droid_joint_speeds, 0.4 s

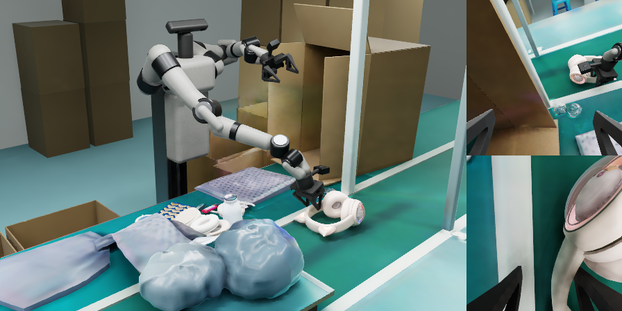R joints -41 -17 -22 -37 -48 17 -65, 587 82 35, 7 36 -93, 100 1 9, 47. L joints -153 119 -126 -141 78 40 11, 280 261 415, 93 -3 -37, -14 -95 -28, 89. Camera 1647 -1211 818, -71 62 -34, 66 75 0

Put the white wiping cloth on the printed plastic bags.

[-0.36, 0.80, -0.92, -0.96, 1.19, 0.57, -0.07, 0.46, 0.00, 0.00, 0.00, 0.00, 0.00, 0.00, 0.00, 0.01]
